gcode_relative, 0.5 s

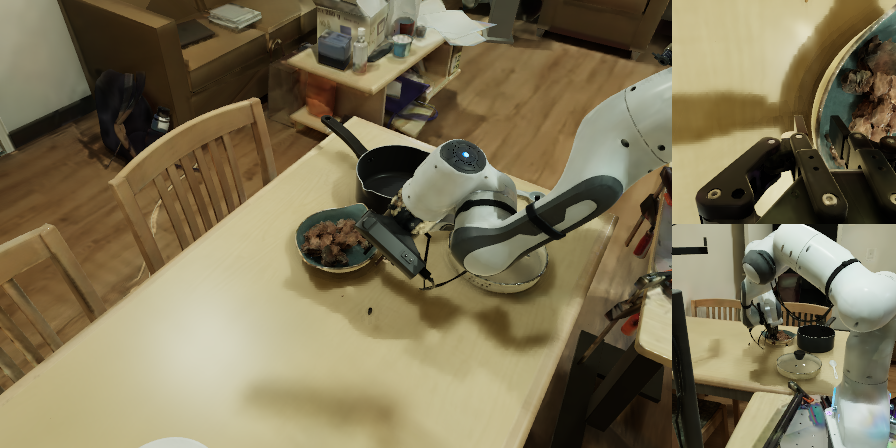R 635 371 38, 40 -5 -91, 91 -9 41, 27. Camera 359 1027 800, 35 -63 -69, -86 -50 2

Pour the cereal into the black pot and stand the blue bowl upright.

G91 G1 X-0.3 Y0.3 Z-0.9 A-0.4 B0.1 C0.0 S26.9
